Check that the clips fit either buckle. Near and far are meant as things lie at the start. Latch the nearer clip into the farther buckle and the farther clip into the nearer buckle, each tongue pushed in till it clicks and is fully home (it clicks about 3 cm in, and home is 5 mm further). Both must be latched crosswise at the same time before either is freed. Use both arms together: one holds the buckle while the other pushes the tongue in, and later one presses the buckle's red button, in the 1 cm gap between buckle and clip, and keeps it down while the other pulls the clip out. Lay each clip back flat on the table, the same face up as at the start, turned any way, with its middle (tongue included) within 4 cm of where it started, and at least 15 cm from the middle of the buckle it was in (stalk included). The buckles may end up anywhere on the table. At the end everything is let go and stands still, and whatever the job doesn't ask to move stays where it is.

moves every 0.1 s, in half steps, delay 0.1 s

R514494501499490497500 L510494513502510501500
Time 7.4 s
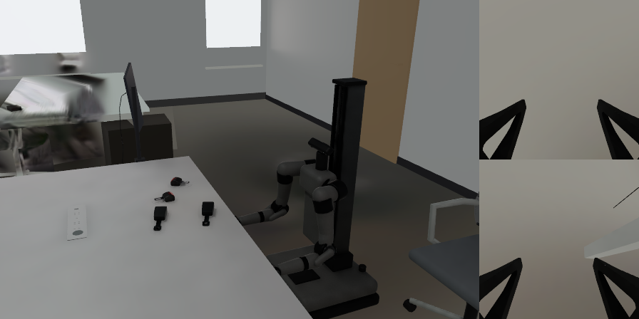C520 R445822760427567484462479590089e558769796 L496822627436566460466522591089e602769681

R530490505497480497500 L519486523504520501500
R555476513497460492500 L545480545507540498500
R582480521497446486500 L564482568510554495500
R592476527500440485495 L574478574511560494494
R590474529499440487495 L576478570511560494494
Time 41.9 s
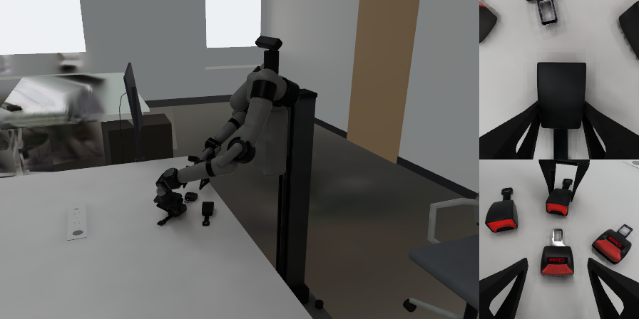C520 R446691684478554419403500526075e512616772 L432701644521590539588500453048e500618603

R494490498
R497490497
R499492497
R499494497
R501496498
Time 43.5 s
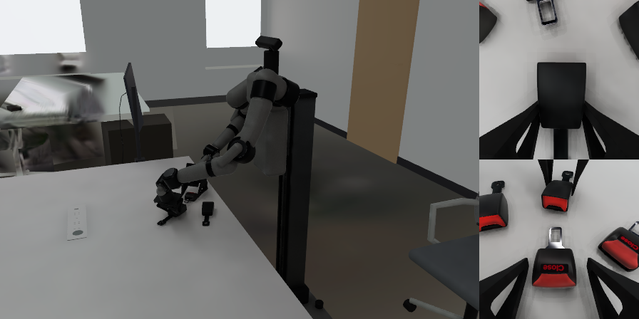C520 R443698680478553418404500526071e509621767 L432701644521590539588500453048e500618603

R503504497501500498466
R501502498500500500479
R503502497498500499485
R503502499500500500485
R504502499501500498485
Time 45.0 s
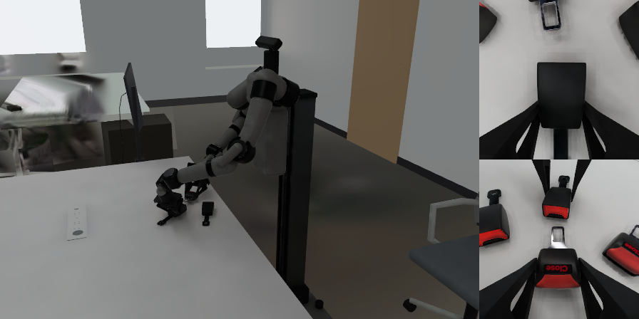C520 R445697676469554422407500537050e512623767 L432701644521590539588500453048e500618603

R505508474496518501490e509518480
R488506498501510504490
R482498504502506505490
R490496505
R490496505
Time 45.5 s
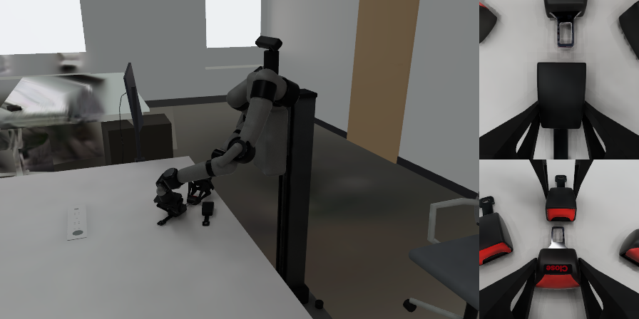C520 R447699671461553425412501547050e515627763 L432701644521590539588500453048e500618603

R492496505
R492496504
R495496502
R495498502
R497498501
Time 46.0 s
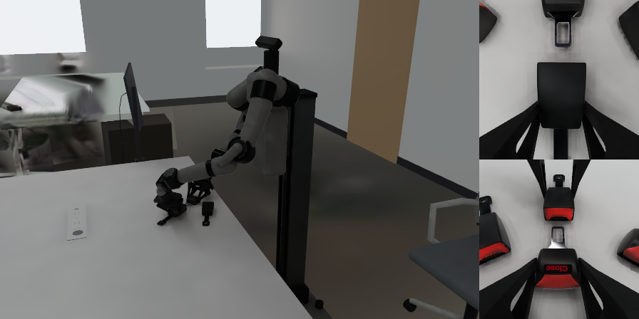C520 R447699671460554426412501547050e515627763 L432701644521590539588500453048e500618603

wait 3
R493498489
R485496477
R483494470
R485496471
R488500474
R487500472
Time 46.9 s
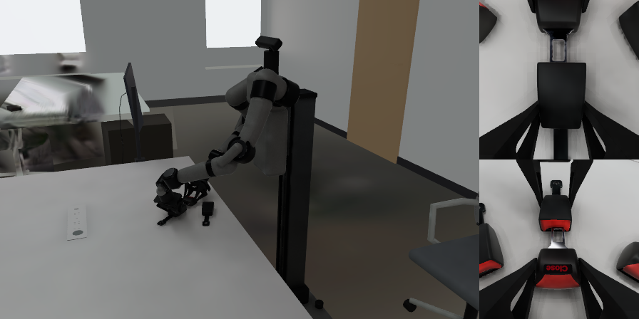C520 R443698667459554426412499548050e514630759 L432701644521590539588500453048e500618603

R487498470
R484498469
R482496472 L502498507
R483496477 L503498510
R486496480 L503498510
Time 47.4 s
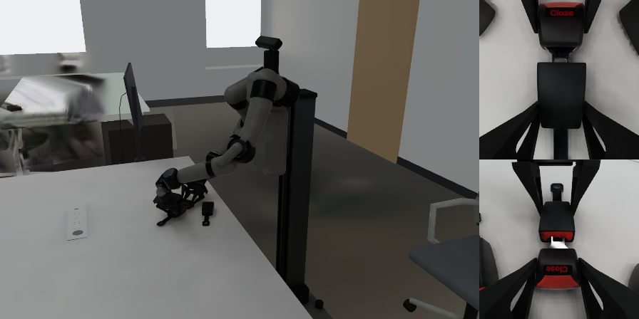C520 R441699660460554426412500548050e512633755 L431701643520590539589500454048e500617603

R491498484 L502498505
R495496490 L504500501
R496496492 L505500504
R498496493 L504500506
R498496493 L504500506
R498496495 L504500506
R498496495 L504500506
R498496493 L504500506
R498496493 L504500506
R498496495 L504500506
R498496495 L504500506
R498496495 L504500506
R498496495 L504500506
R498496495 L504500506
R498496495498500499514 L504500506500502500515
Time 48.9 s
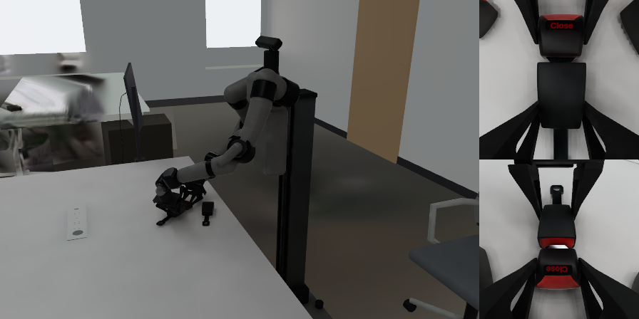C520 R439699659459554426412500548050e511634753 L431701643520590539589500454048e500617603

R498496495498500499513 L504500506500502500515
R498496495498500499511 L504500506500502500512
L499502491
R504502499 L496500488
R504502499 L497500490
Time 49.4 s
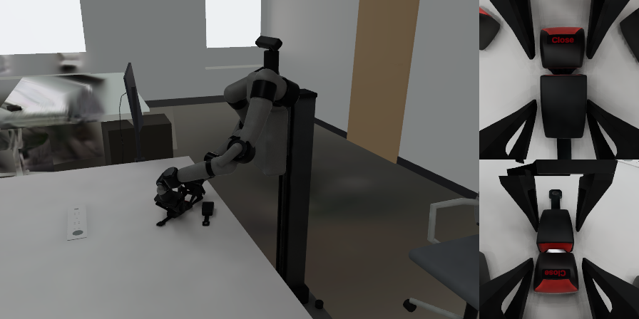C520 R438698658459553426412500548061e511635753 L432700646521589540588500452061e501618603

L499500491
R502476501500502500515 L498478493500498500515
R502454501500502500515 L498456495500498500515
R486430521494522504509 L526430499505482498509
R472432549493542508500 L553418500510466495500
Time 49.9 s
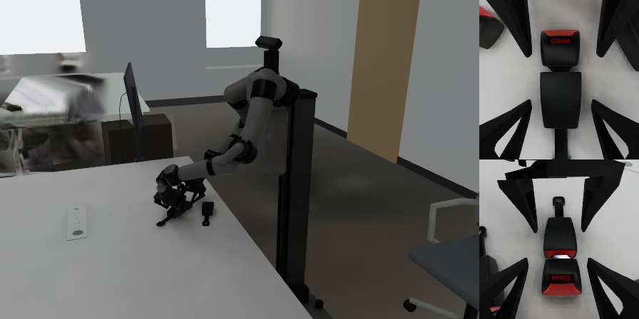C520 R438692657457552426414501550074e512634754 L432695645520589541589500455075e504617599

R471462568491554507500 L597452490515454493500
R473488575491558507500 L627496484518446492500
R462508586491556507500 L639528491517452489500e627476437
R461516586491550507500 L628536493513462492500e605472455
R469522569496532505500e545518463 L581526493508476496500
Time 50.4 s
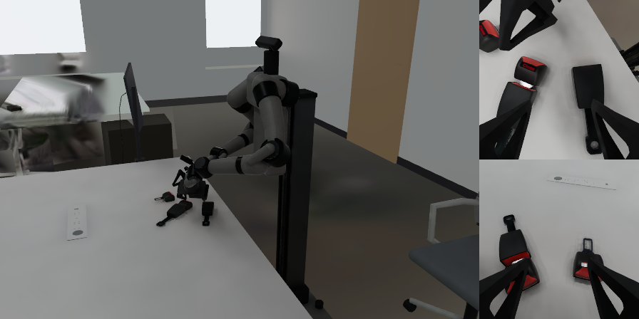C520 R429686675426543449443500582074e525635752 L456687645504582558600501491075e529612582

R480518544499518504500e535514468 L552520497503488497500
R491508518499508502500 L521510501
R497500508 L508500507
R499494504 L502498505
R499496504 L499498504
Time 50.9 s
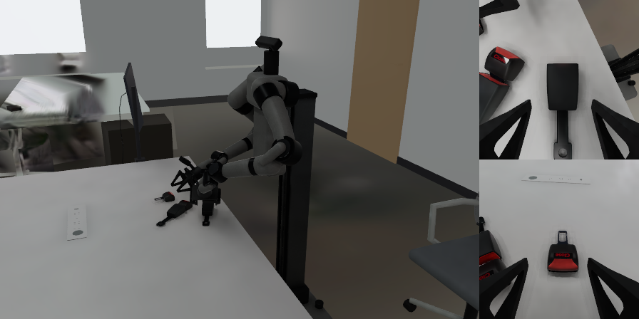C520 R426690682420541457454501589074e530638748 L465690644501580559600499500075e538610579

R497496503 L499498504
R497494503
R497494503
R499496502
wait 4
R490508498 L502508507
R480518497 L504518512
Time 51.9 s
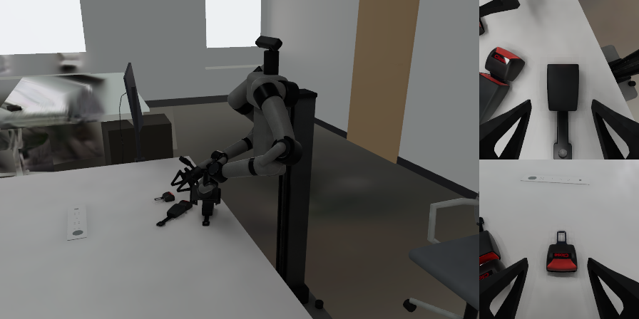C520 R426690683419541458454500589074e530638747 L465690645500580560600500500075e538610579

R476530496 L505528517
R476528489497502501500e496520458 L504536512
R483530489e503520456 L500534511
R488528491 L498532510
R493522495500500500493 L498522506501500503493
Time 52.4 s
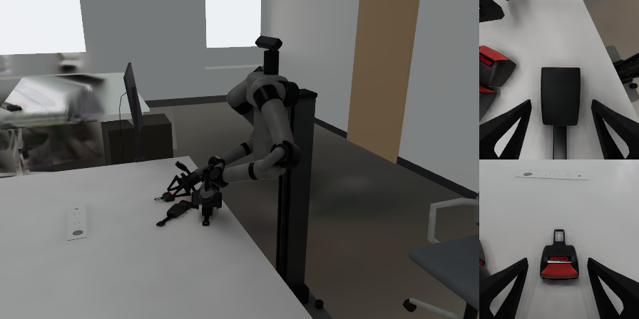C520 R421696682419541459455500589074e529642741 L466698648501580560600499501075e537615582

R495512496500498500493 L499514502501500503493
R496502494500498500462 L497506497499502502461
R502504494498498499466e507502488 L495502496497502501466
R501502496498500499479e509502488 L497498497499502502479
R501502498498500499485 L495498496499500502486
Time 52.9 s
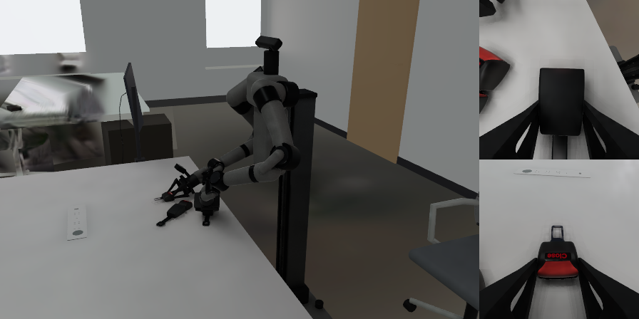C520 R420698681419540458455500589050e528643739 L466700649500580561600499501049e537617583

R501502503501500498485 L496498494499500502486
R499502502500500500485 L497498497499500502486
hold
hold
hold
hold
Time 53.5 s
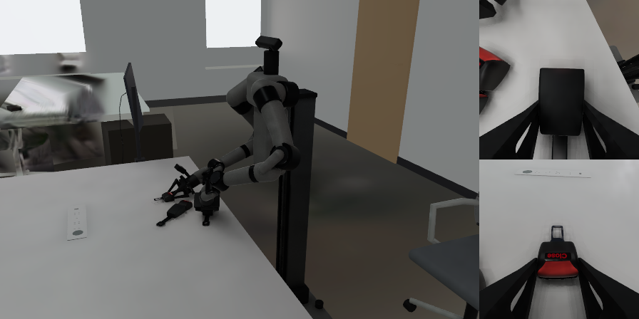C520 R420698681418540458455500589050e529643739 L466700649500580560600500501049e536617583

R505480498 L493494491500508500490
R508460496501498498490 L486492484500514500490
R532430482500488500490 L471488464498528499490
R559418472499480502490 L454484451497536501490
R592444457499470502490 L444484444497540501490
R616482449501464498490 L445486452499540502490
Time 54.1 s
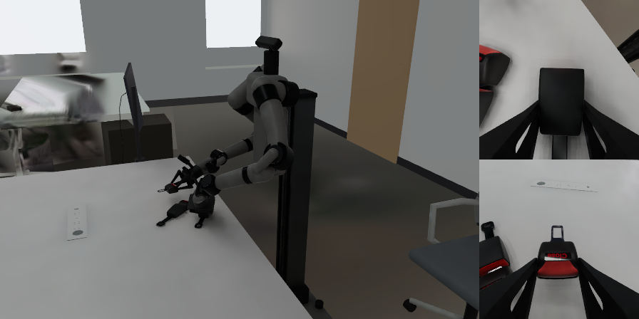C520 R427685677422539451447500585050e533639745 L462700642514579559598499480049e530616584

R624500445501462498490 L450492461499538502490
R624492439498460499490 L453496464499536502490
R619498441500462500490e469458561 L464496476501526503490
R617504442500462500490e452462557 L471498485499516502490
R583536460501470503490 L487498495500508500490
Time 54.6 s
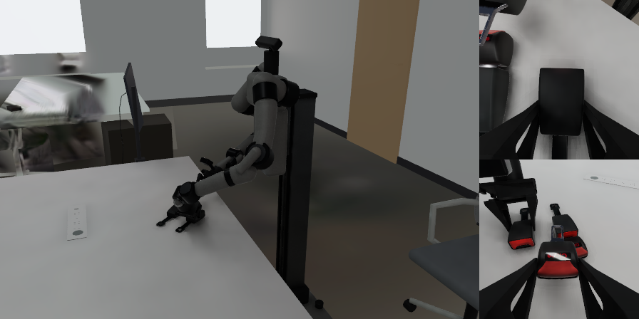C520 R458686664443541429423502563050e536630756 L453700633529579554588500453049e515618591

R551568478501480503490 L493498495
R526560486499490502490e471514487 L498496495e489482494
R509530486e464510493 L498498493e488480493
R489504494 L494496494
R489498500 L495496496
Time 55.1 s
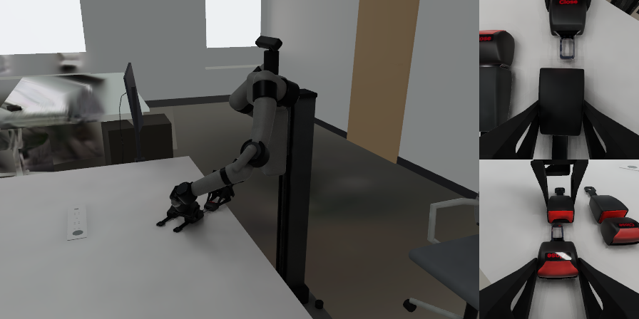C520 R468698659452541422415501552050e529631757 L452700633530580553587500451049e512617592

R497496501
R498496499
R500496500
R500496500 L499496497
hold
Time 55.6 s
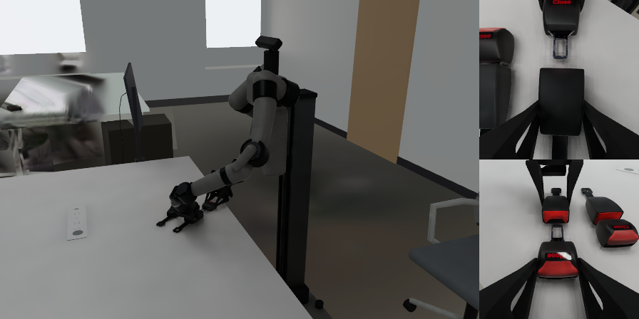C520 R467698659451541423415499553050e528631757 L451700632530580553587500451049e512616592

R499496497
R501496498
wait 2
R503494497
R506488494501502498490
R499488485
R493496478e482508491
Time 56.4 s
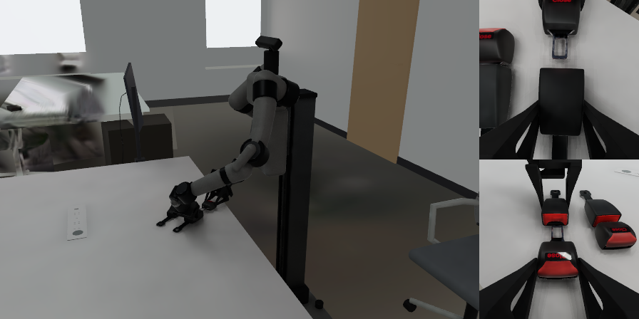C520 R467697658451540423416500554050e528631757 L451700632530580552587500451049e512616591

R487500476e479510488
R476498479
R477498477
R480500474
R481498470
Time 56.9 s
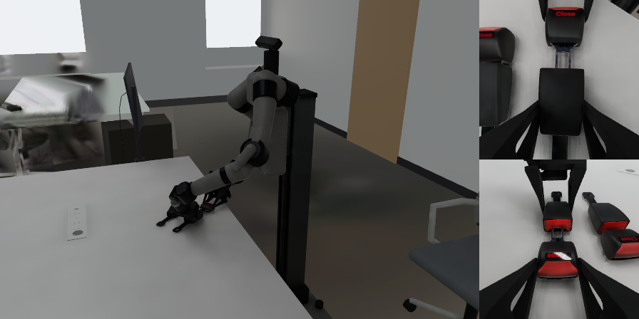C520 R465697653450541424416500555050e526633754 L451700632529580552587500451049e512616591

R481498470
R485498471
R484496473 L501500504
R486496480 L500500506
R489496483
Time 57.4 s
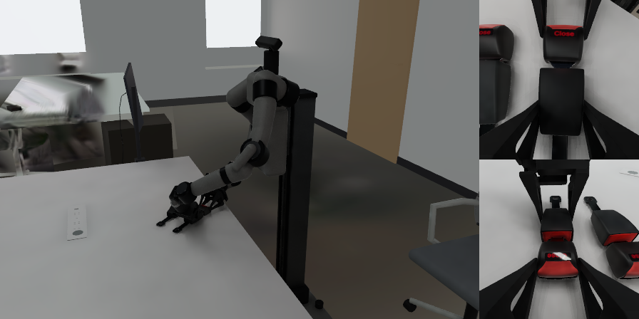C520 R461697648450541424416500555050e525637749 L451700631529580552587500451049e512616591

R496498488
R495494490
R495494492 L501498503
R495494492 L501498504
R496494492 L501498503
R498494495 L502498505
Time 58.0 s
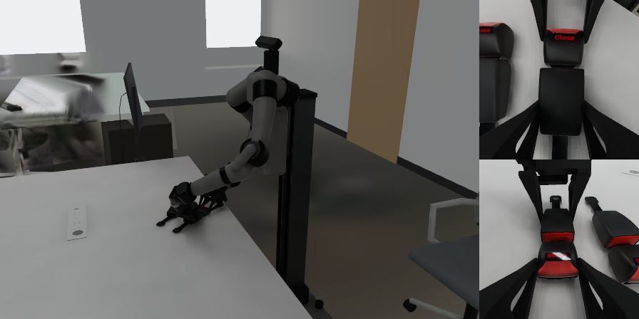C520 R461698647450542424416500555050e524637748 L451700631529580552587499452049e512616591

R498494495 L502498505
R498494495 L502498505
R498494495 L502498505
R497494497 L501496504
R497494497 L502498507
R499496497 L500498506
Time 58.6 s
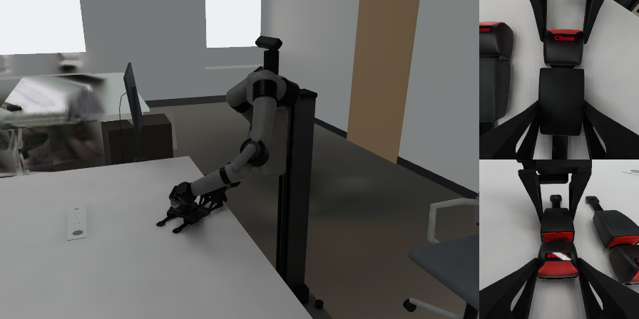C520 R461698646451542424416500554050e524637748 L451700630529580552587499452049e512616591

R499496497 L500496506
R499496497 L500498506
R499496497 L500498506
R497494497 L500498506
R496494494 L500498506
R495494492 L500498506
R495494492 L500498506
R496496494 L502498507
R497496497 L503498510
R497494497 L503496510
R498494495 L503498510
R497494497 L503498510
R497494497 L503498510
R497494497 L503498510
R497494497 L503498510
R497494497 L503498510
R497496497 L503498510
R497494497 L503498510
R497494497 L503498510
R502496505 L503498510
R508498513 L503498510
R510498519 L503498510
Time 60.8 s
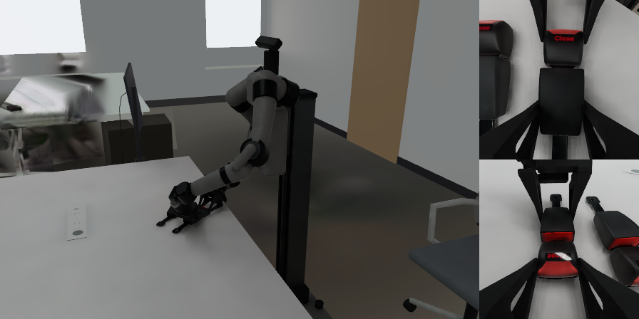C520 R461698646451542424416500554050e524638748 L451700630529581552587499451049e512616591

R514498520 L500498506
R510498512 L498498499500498500514
R505496508 L498498495498498499514
R504498506 L498500493498498499512
R504498506 L502504488
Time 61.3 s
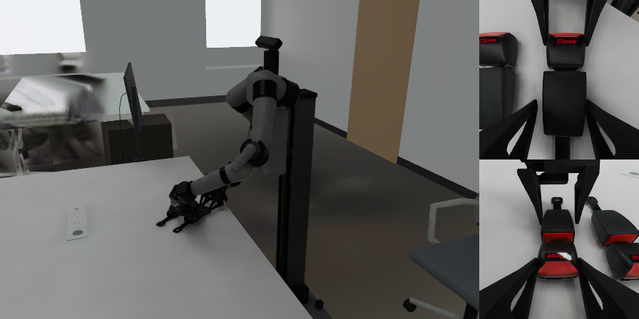C520 R462698648451541423416499554050e525637749 L451699633529579553587501451060e512616592

R502498505 L502502488
R502498505 L502502490
R502498505 L500502494
L499482496499494502515
L499460497499488502515
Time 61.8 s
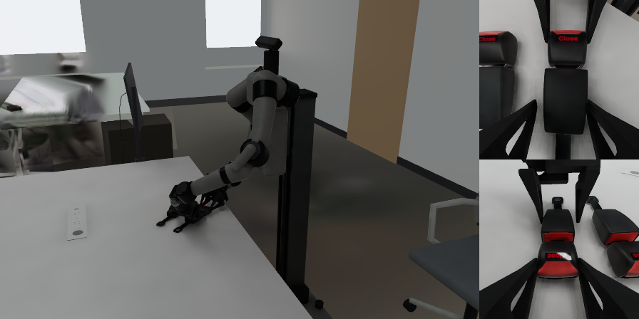C520 R462698648451541423416500554050e525636750 L451699632529580553587500452064e513615590

L500450500504466508507e551458446
L499454497503448514500e571452438
L509472493502440513494
L515486495502440513494
L523496506502440511492
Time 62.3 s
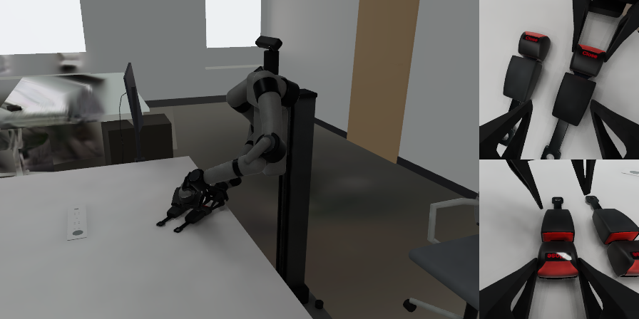C520 R463698648451541423416500554050e525636750 L449689633499580560599511487070e526607580

L523496508502440511495
L517492506500440513492
L517492506498440512495
L520492509496440511493
L519492511496440511500
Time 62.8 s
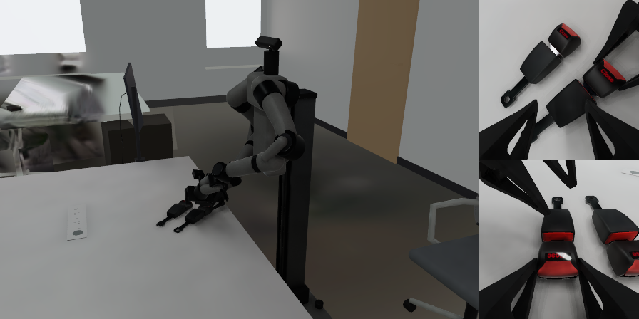C520 R463698648451541423416500554050e525636750 L452687634458578547589524540058e540605577

L519492513494442511492
L517492512492442510495
L515494516493444508493
L513494522495450507500
L510510520499470504491
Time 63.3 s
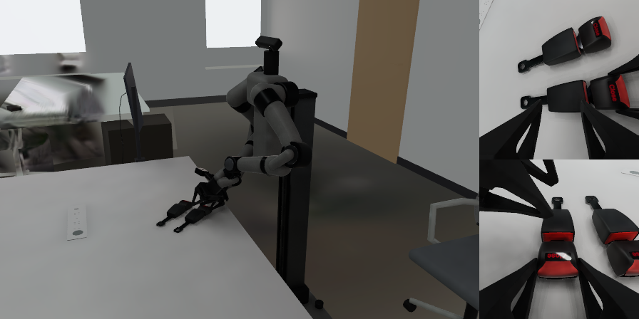C520 R463698648451541423416500554050e525636750 L456686635436575512556536575047e546615582

L503522516501486503494e534554548
L500518506e529534532
L510512508
L504500512
L498496506
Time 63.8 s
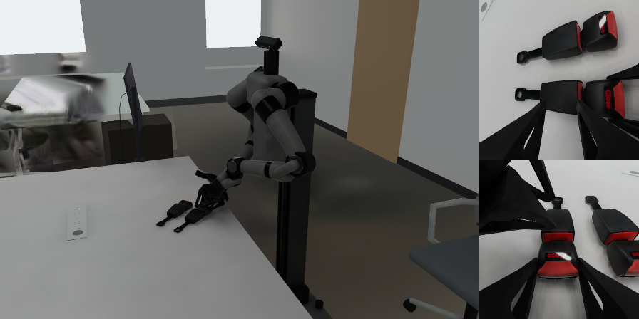C520 R462698648451541423416500554050e525636750 L457690636433574504547538580039e551625590

L498496506
L498496506
L499496504
L499496502
hold
hold
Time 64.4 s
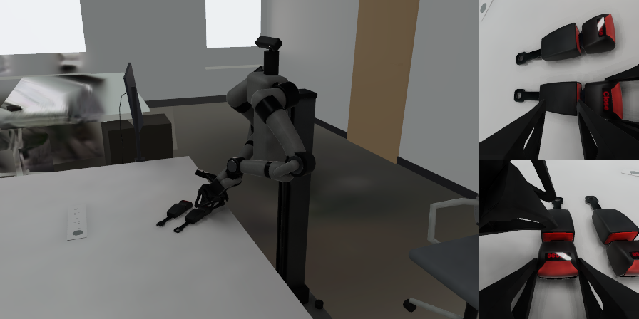C520 R462698648451541423416500554050e525636750 L457689637433574505547537580039e551625590

hold
L500510506500504500500
R503500503 L500522513501506503500
R502500505 L498528510e515522524
R504498506 L496526505e519528530
R501498504 L497522503
L494518500
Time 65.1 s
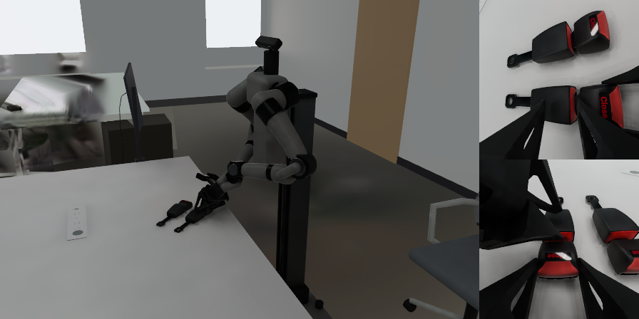C520 R463698649451541423416500554050e525636751 L456694639433574508549537579039e553628594

L493516491
L492514487e514514520
L496510488498500499495e520516522
L501506492498498499495
L503504492499498497490
